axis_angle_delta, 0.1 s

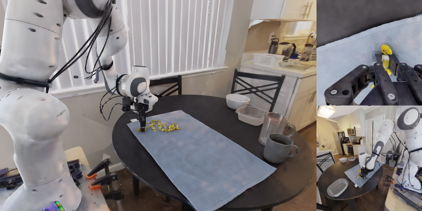R 446 239 22, 0 -1 -100, 39 92 -1, 20. Camera 58 -499 528, 51 76 -40, 83 -55 0

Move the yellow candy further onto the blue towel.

position: 0.1 0.1 0.5; rotation: 0.38 -0.02 -0.93 1.6; gripper: 3.1
